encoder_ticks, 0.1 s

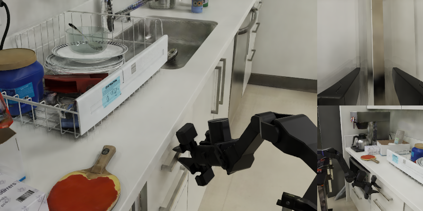R joints -33 174 114 36 -24 70, 589 -304 -119, 91 -12 -39, -40 -10 -91, 32. Camera 60 541 571, 51 -72 -46, -81 -58 0
1668,4032,3341,2453,1780,2850,32

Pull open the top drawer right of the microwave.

1667,4039,3355,2446,1775,2851,32
